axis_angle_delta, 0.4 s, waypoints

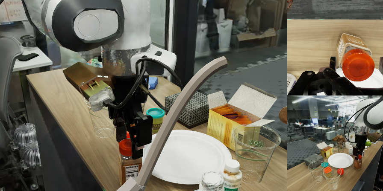R 455 10 100, 1 0 -100, 0 100 0, 60. Camera 204 -490 472, 45 79 -42, 87 -50 0

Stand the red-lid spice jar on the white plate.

position: 0.1 0.1 0.0; rotation: 0.80 -0.17 -0.57 0.3; gripper: 1.7
